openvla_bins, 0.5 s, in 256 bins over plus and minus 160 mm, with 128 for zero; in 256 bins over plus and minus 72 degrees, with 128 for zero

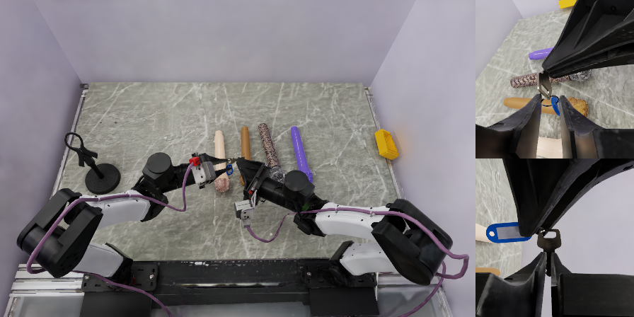R 5 16 886, -88 -36 29, -2 -59 -81, 6. L -32 18 896, 94 -27 21, 30 95 -12, 20. Camera 964, 3 -51 -86

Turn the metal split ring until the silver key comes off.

128 128 129 128 128 128 0 128 127 129 80 141 118 19
